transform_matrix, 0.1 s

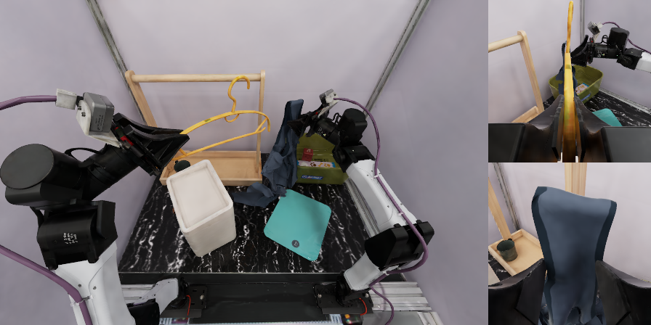R 479 -138 470, 76 64 11, 64 -76 2, 56. L 189 187 630, 64 -73 23, -75 -66 -4, 11. Camera -115 55 869, 69 0 -73, -1 -100 -1
right matrix: -0.093 0.645 0.759 0.479 -0.056 -0.764 0.642 -0.138 0.994 0.017 0.108 0.470; gripper: 0.056
left matrix: -0.181 -0.749 0.638 0.189 0.151 -0.662 -0.734 0.187 0.972 -0.036 0.233 0.630; gripper: 0.011

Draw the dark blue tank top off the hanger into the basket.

right matrix: -0.098 0.660 0.745 0.478 -0.069 -0.752 0.656 -0.137 0.993 0.013 0.119 0.474; gripper: 0.038
left matrix: -0.126 -0.738 0.663 0.203 0.175 -0.674 -0.718 0.193 0.976 0.026 0.214 0.625; gripper: 0.000
